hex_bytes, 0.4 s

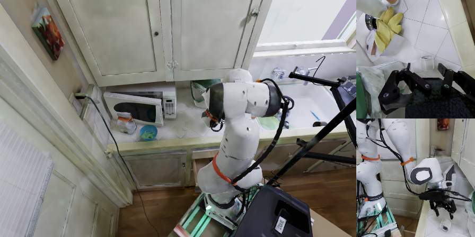R 241 945 795, 19 92 33, -34 38 -86, 84. Camera 1051, 0 78 63, 100 0 0

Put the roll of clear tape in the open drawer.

71A8EE94C78688A7D80E0
